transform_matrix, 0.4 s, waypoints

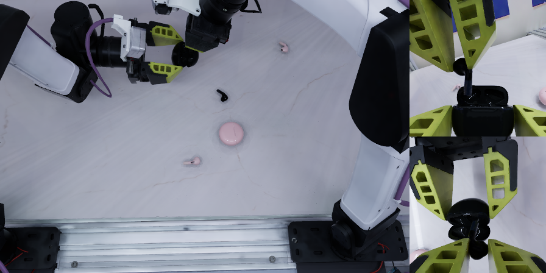R 339 -41 158, 10 41 -91, 99 -13 5, 16. L 333 -10 117, -5 -100 -2, -96 6 -27, 50. Camera -98 -51 706, 41 -1 -91, -2 -100 0
right matrix: 0.098 0.990 0.104 0.339 0.903 -0.133 0.408 -0.041 0.418 0.054 -0.907 0.158; gripper: 0.016
left matrix: -0.269 -0.962 -0.054 0.333 -0.005 0.058 -0.998 -0.010 0.963 -0.268 -0.020 0.117; gripper: 0.050

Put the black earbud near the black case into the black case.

right matrix: 0.105 0.991 0.079 0.334 0.906 -0.128 0.404 -0.042 0.411 0.029 -0.911 0.157; gripper: 0.012
left matrix: -0.267 -0.962 -0.054 0.333 -0.006 0.058 -0.998 -0.010 0.964 -0.267 -0.021 0.116; gripper: 0.008
